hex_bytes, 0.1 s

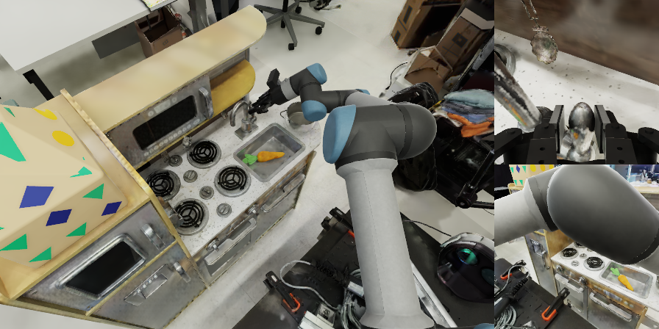R 23 848 809, -77 64 5, 23 20 95, 25. Camera 1006, 0 84 54, 100 0 0

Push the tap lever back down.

800800800800800800B5F
